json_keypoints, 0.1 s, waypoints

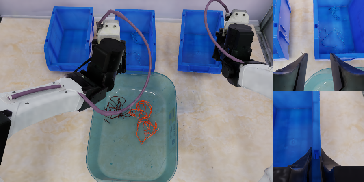R 523 -313 112, 88 -19 -43, -17 -98 9, 11. L 453 62 143, 93 -5 -36, -4 -100 3, 40. Camera -3 4 725, 49 -3 -87, 0 -100 3
{"right": {"points": [417.3, -290.0, 163.9, 525.8, -297.9, 110.9, 520.5, -328.2, 113.6]}, "left": {"points": [341.1, 67.8, 186.4, 451.5, 31.8, 143.7, 454.0, 92.1, 142.0]}}

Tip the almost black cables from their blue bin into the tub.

{"right": {"points": [426.2, -279.7, 145.2, 537.8, -270.5, 101.0, 537.5, -290.4, 100.4]}, "left": {"points": [341.4, 67.0, 186.5, 452.1, 31.3, 144.4, 454.4, 91.6, 142.4]}}
